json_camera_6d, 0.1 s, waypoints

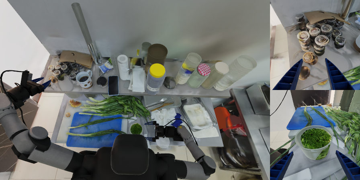R 87 338 1109, -95 4 30, 11 -88 46, 101. L -594 -64 891, 29 -50 82, 94 31 -14, 54. Camera 1222, 1 -45 -89
{"right": {"position": [0.087, 0.338, 1.109], "rotation": [-0.289, -0.472, -0.833, 0.107, -0.881, 0.461], "gripper": 0.101}, "left": {"position": [-0.594, -0.064, 0.891], "rotation": [0.186, -0.806, -0.562, 0.940, 0.312, -0.136], "gripper": 0.054}}

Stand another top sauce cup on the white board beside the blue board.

{"right": {"position": [0.088, 0.338, 1.109], "rotation": [-0.290, -0.476, -0.830, 0.108, -0.878, 0.466], "gripper": 0.102}, "left": {"position": [-0.562, -0.090, 0.881], "rotation": [0.192, -0.807, -0.559, 0.931, 0.330, -0.156], "gripper": 0.055}}
